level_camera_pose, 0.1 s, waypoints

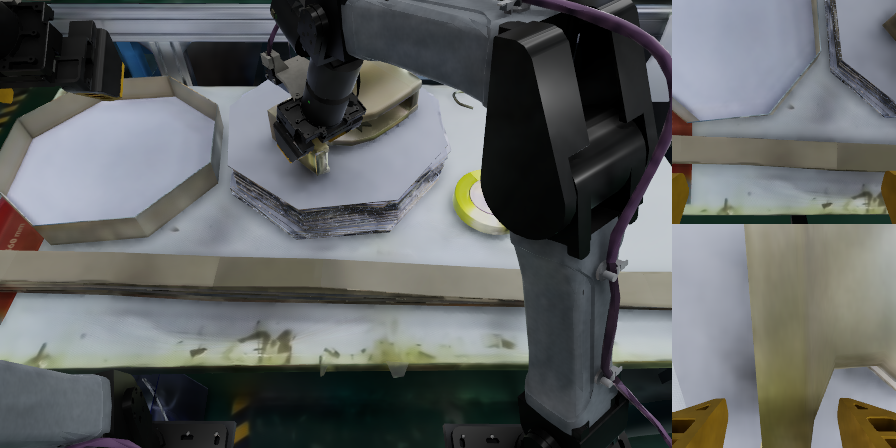R -37 430 479, -21 94 28, 79 -1 62, 53. L -275 251 357, 0 89 45, 100 -1 2, 93. Camera 551, 0 80 61, 100 0 0
R491608370479594528579499562053 L431563339500589545600499502093

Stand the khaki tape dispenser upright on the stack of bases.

R491611370479594528579499561052
